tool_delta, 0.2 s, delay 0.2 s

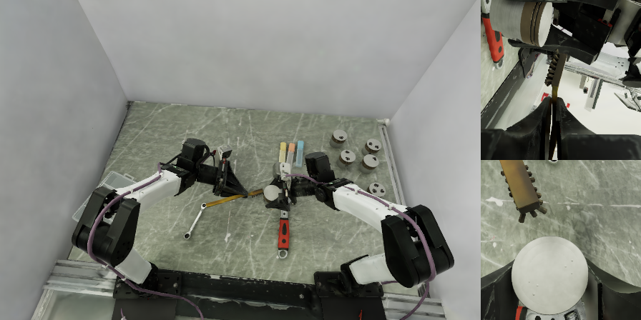R 93 800 363, -92 38 5, 5 -1 100, 55. L 10 730 345, 96 27 -9, 28 -95 12, 6. Camera 901, 0 85 53, 100 0 0

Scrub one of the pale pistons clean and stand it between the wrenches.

R516508626481497511459 L487472374498515496494
